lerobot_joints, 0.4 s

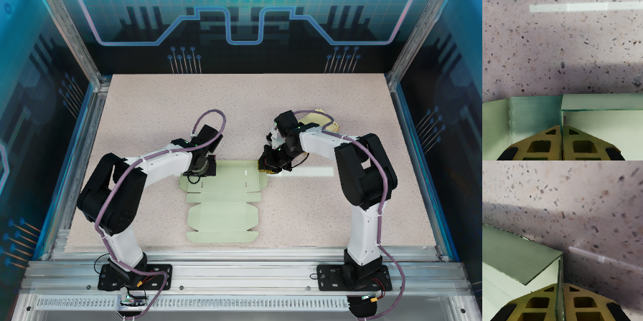R joints 24 115 73 -33 -31 29, 336 -57 21, -2 56 -83, -1 -83 -56, 1. L joints -32 102 61 -31 -13 -29, 334 138 33, 38 3 -93, -1 -100 -3, 1. Camera -167 7 946, 50 0 -86, 0 -100 0
{"right_j1.pos": 24.2, "right_j2.pos": 115.4, "right_j3.pos": 73.0, "right_j4.pos": -33.1, "right_j5.pos": -30.5, "right_j6.pos": 28.7, "right_grip.pos": 1, "left_j1.pos": -32.0, "left_j2.pos": 101.7, "left_j3.pos": 60.7, "left_j4.pos": -30.6, "left_j5.pos": -12.8, "left_j6.pos": -29.0, "left_grip.pos": 1}

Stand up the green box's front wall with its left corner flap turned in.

{"right_j1.pos": 24.1, "right_j2.pos": 115.3, "right_j3.pos": 73.0, "right_j4.pos": -33.3, "right_j5.pos": -30.3, "right_j6.pos": 28.8, "right_grip.pos": 0, "left_j1.pos": -31.2, "left_j2.pos": 101.5, "left_j3.pos": 62.0, "left_j4.pos": -31.8, "left_j5.pos": -11.1, "left_j6.pos": -28.5, "left_grip.pos": 18}
